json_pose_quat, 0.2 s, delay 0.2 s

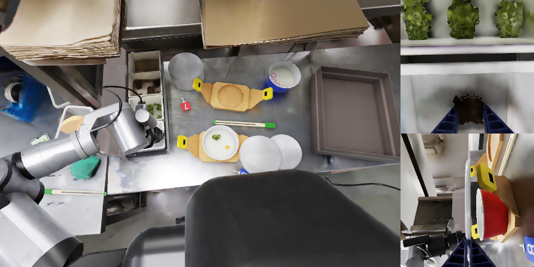R 176 -230 153, 88 48 -5, -4 -2 -100, 4. L 362 199 86, 21 0 -98, 0 -100 0, 27. Camera 136 33 819, 30 -3 -95, -11 -99 0
{"right": {"position": [0.176, -0.230, 0.153], "rotation": [0.593, -0.623, 0.370, -0.351], "gripper": 0.004}, "left": {"position": [0.362, 0.199, 0.086], "rotation": [0.001, 0.995, 0.001, 0.104], "gripper": 0.027}}

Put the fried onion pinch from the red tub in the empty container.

{"right": {"gripper": 0.000}, "left": {"position": [0.361, 0.199, 0.098], "rotation": [0.001, 0.995, 0.002, 0.103], "gripper": 0.035}}
